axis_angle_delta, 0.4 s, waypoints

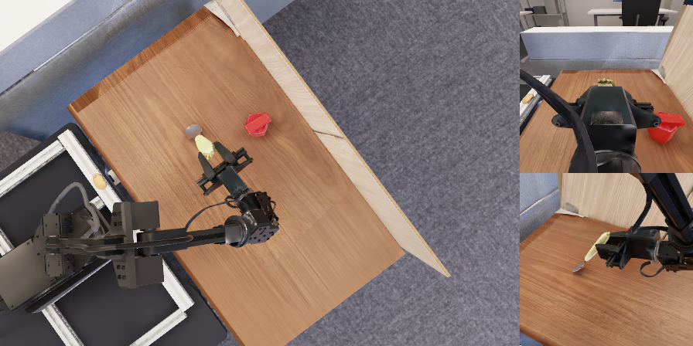R 279 -7 99, -6 97 -24, 100 6 -1, 26. Camera 294 -129 1064, 4 5 -100, 84 -55 0

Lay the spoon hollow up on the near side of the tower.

position: 0.0 -4.2 -4.0; rotation: -0.84 0.49 0.21 0.8; gripper: 1.9
